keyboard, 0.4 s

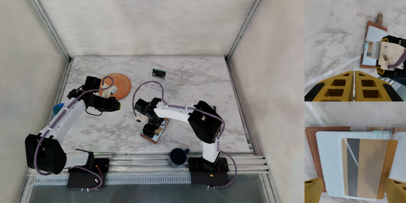R 11 920 354, -2 100 -7, 49 7 87, 69. L -165 792 425, 60 77 19, 79 -56 -25, 0. Camera 954, 1 86 51, 100 -1 0

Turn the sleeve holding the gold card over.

R> d1 f7 w1 x1
